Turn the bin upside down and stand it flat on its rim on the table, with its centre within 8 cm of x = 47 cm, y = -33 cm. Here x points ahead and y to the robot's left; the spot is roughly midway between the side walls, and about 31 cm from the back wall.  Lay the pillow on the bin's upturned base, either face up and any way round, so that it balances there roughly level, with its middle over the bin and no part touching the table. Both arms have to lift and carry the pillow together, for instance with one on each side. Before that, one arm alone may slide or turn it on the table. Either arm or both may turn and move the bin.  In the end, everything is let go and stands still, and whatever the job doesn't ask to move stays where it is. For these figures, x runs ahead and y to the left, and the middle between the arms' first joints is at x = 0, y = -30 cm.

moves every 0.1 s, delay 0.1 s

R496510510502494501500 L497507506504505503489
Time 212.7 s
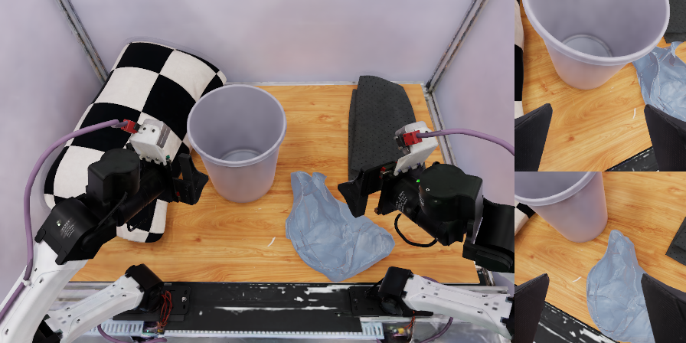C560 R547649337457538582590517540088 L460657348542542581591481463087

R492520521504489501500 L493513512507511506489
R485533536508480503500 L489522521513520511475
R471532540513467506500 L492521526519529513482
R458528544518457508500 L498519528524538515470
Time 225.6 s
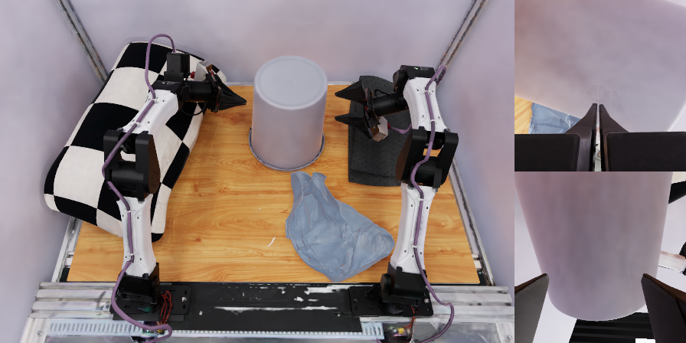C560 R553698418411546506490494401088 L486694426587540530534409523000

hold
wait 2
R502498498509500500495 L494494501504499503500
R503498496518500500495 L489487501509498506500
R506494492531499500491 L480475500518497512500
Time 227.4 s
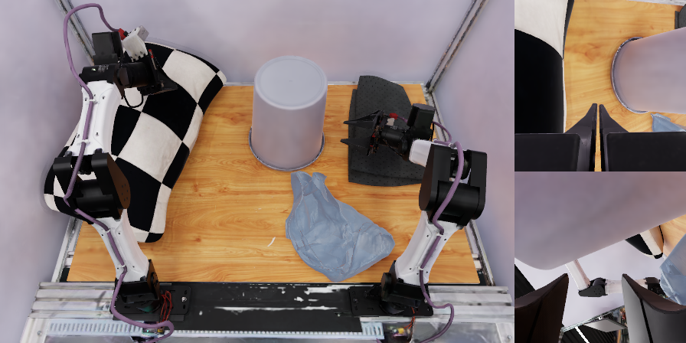C560 R556701400411517543500593463044 L434677428544557570588455482000

R487484474560495478491 L431487502515501531500
R483488475559495476486 L433490502514502530500
R478492476557496475491 L435491503513503530500
R470497480556497472486 L437492504512504529500
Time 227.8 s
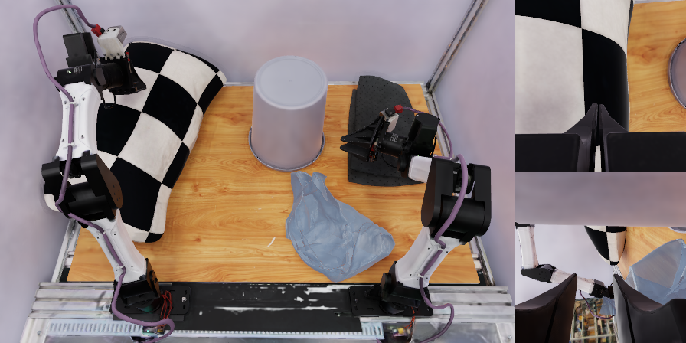C560 R552700390411512544518598508028 L413677429528559576596481479000

R466501485555500470492 L438494507512504528500
R460506491552504468489 L439496510512505527500
R456510496550507467493 L439500513511506527500
R452513503548510465490 L440506514509506526500
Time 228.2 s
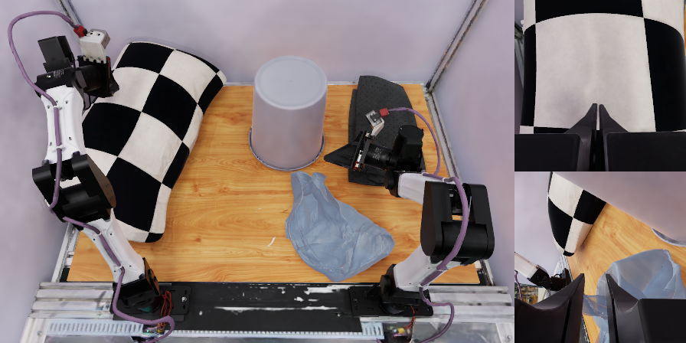C560 R538703380412516546539578549014 L396676429516557581597507476000

R451515508547513464494 L440512516507506526500
R452516513547516464494 L441512516507506525500
R454515516546518465500 L441508516508506525500
R464509520543519469493 L448502515508505523500
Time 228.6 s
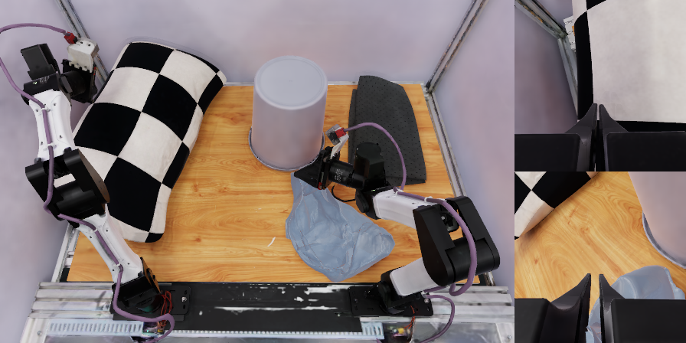C560 R520710375417524551556545570005 L381682431509557582593524472000

R473503524539519474500 L455498515508505520500
R491497526529518484500 L471494513507504515500
R503490525521515491500 L484493511505503510500
R508483523515512498500 L492492509504502506500
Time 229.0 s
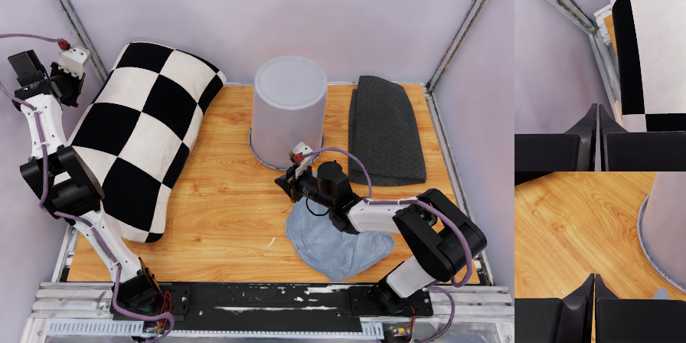C560 R509717374428528563567509574000 L370684432503554584587540471000

R506482519512509500500 L495493508503502504500
R504483515510507502500 L495494507503501503500
R502484513509505502500 L495495507503501503500
R501485510507504502500 L496497506
